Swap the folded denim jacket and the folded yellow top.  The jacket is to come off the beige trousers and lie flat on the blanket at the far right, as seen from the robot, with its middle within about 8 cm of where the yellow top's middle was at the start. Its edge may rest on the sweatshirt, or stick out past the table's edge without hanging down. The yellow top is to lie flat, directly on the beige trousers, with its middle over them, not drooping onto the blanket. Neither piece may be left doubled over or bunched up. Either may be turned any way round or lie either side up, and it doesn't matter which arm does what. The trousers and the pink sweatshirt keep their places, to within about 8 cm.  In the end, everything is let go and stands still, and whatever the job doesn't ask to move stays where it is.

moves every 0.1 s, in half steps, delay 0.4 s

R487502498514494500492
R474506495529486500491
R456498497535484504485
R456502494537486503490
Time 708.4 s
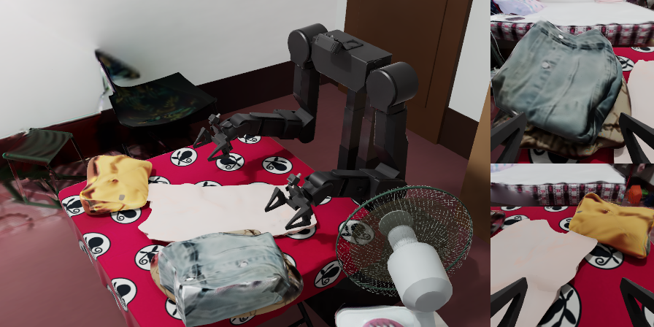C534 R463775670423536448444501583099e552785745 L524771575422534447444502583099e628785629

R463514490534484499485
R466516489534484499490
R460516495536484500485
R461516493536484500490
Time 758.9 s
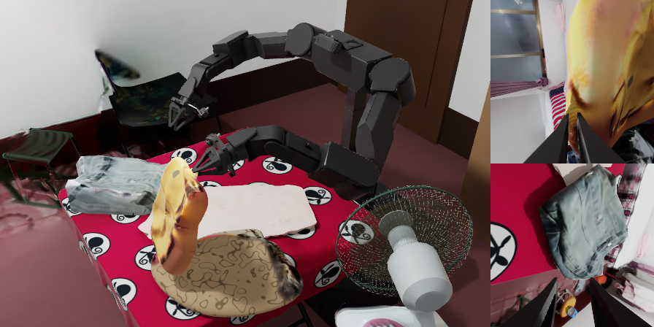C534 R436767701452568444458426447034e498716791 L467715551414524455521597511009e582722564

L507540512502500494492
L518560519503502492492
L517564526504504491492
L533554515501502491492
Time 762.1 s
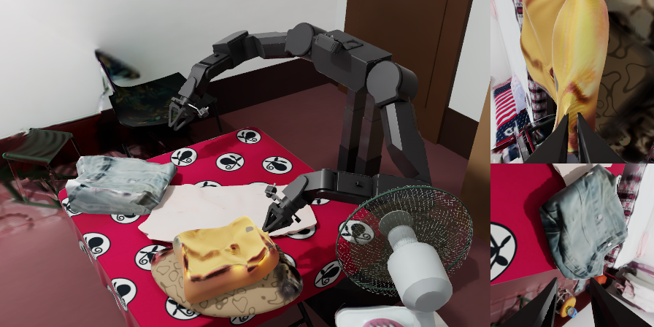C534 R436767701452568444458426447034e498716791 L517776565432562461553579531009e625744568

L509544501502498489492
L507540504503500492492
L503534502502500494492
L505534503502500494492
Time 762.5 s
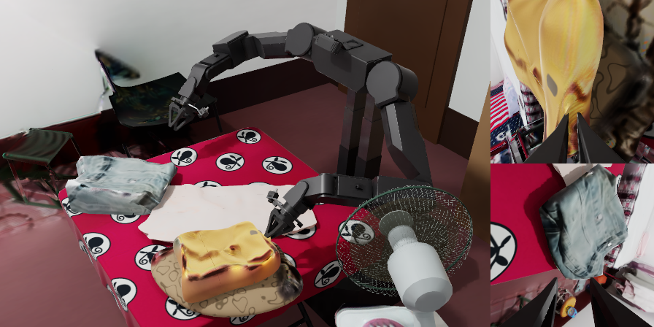C534 R436767701452568444458426447034e498716791 L518782565434565462557576533009e625744568

L504534505502500494492
L505534503503500492492
L505530503502500494492
L502524504
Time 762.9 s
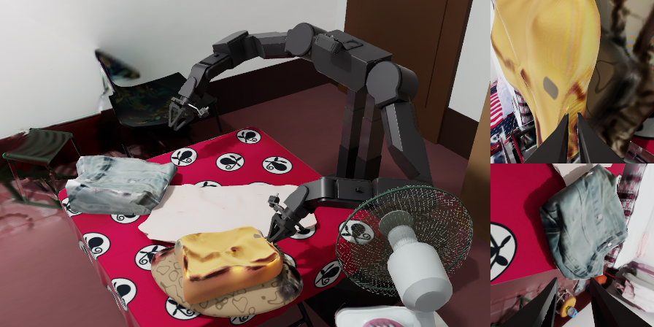C534 R436767701452568444458426447034e498716791 L520785564436568463558574534009e626745568

L501522506
L499520504
L499518504
L499518504
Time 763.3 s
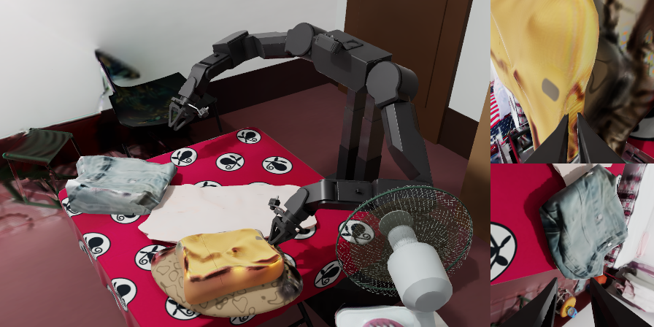C534 R436767701452568444458426447034e498716791 L520787564437569464559572535009e626745569

L498512506
L498508506
L498506506
L498504506
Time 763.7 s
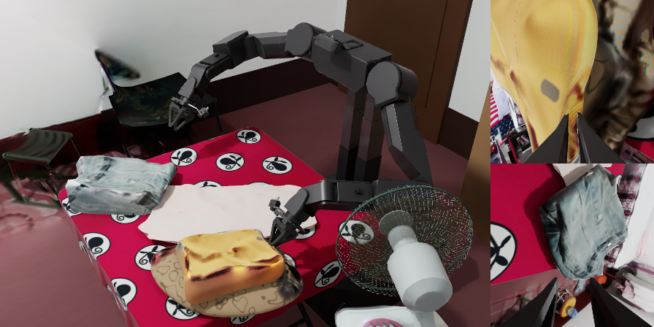C534 R436767701452568444458426447034e498716791 L521789564438569464560572535009e626745569

L498502506
L498500503
hold
hold
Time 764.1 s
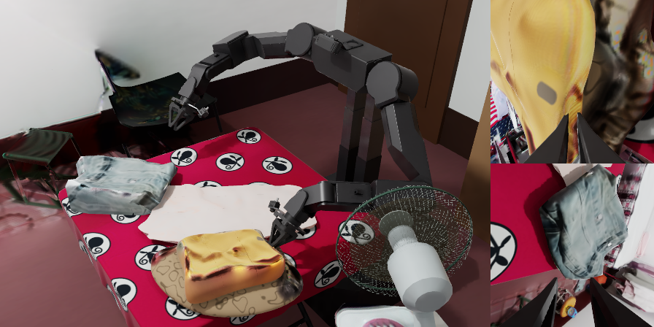C534 R436767701452568444458426447034e498716791 L521790564438570464561572535009e625746569

hold
L499500502500500500514
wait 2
L502498497500498500493
L502498497500498500491
L501498498500500500495
hold
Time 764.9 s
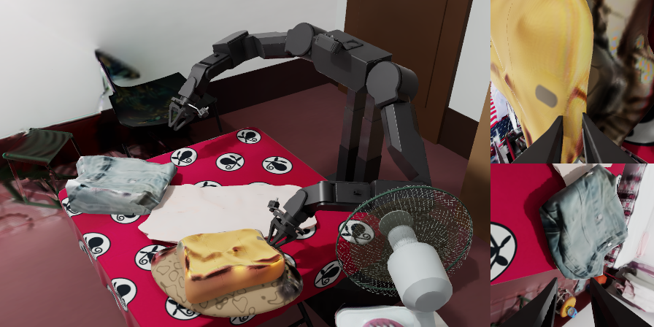C534 R436767701452568444458426447034e498716791 L520790565438570464561571535020e625746569

hold
hold
L502496497500500500511
L504494498500500500511
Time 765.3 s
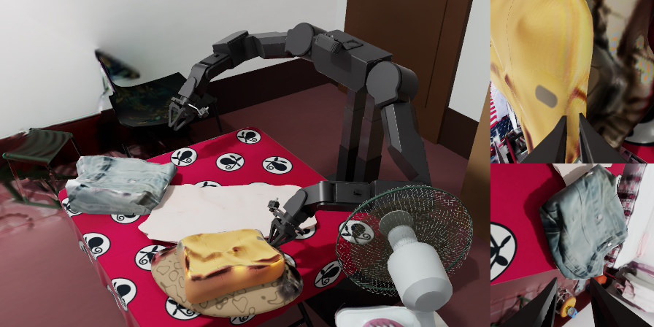C534 R436767701452568444458426447034e498716791 L520790565438570464561571535012e625746569

L519470508500500500514
L533446519500500500509
L547422524497500505510
L552416523497500505507
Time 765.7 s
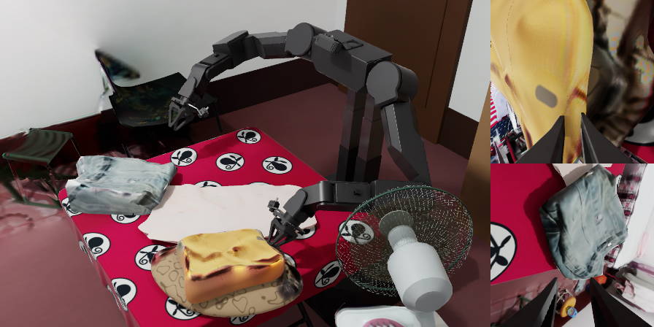C534 R436767701452568444458426447034e498716791 L520790565438570464561571535021e626745569

L552422544496496509500
L549424559496492517500
L549434581498492521500
L551436582497488522500
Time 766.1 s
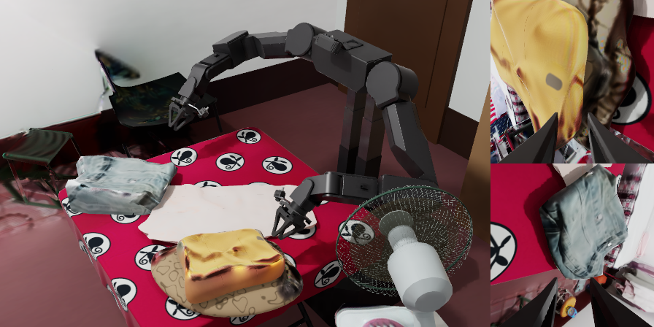C534 R436767701452568444458426447034e498716791 L528780571440571464561570537034e631744569

L528456555497496515500
L507476526500504507500
L497488498
L496490495
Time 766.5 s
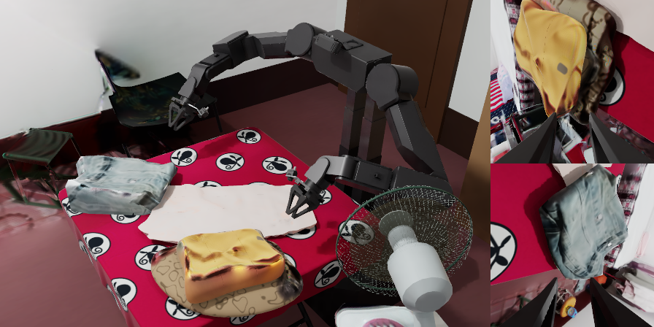C534 R436767701452568444458426447034e498716791 L539768582437563455548577542034e639744571

L497490493
L496490495
L497494493
L498496496
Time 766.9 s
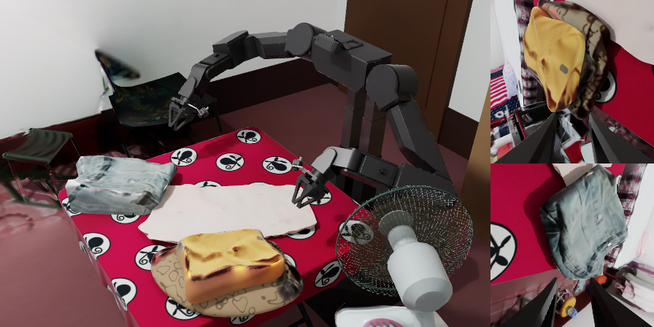C534 R436767701452568444458426447034e498716791 L540766586435562456547578541034e641745572

L499496497
L498496499
hold
hold
hold
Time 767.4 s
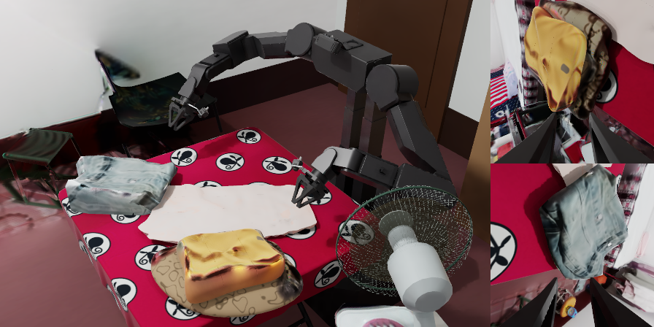C534 R436767701452568444458426447034e498716791 L540766586435562456546578541034e641745572

hold
hold
hold
hold
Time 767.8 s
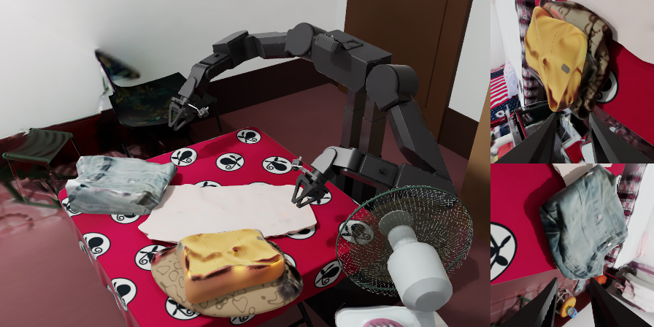C534 R436767701452568444458426447034e498716791 L540766586435562456546579541034e641745572

hold
hold
hold
hold
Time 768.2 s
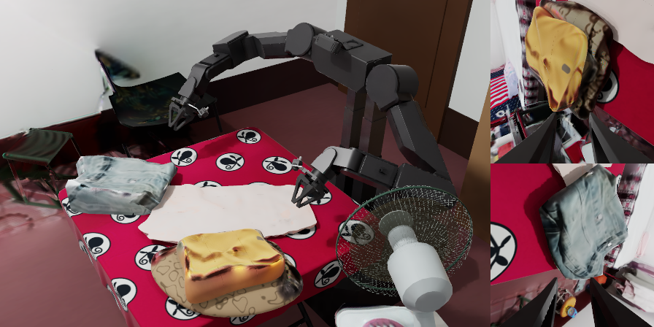C534 R436767701452568444458426447034e498716791 L540766586435561456546579541034e641745572

done
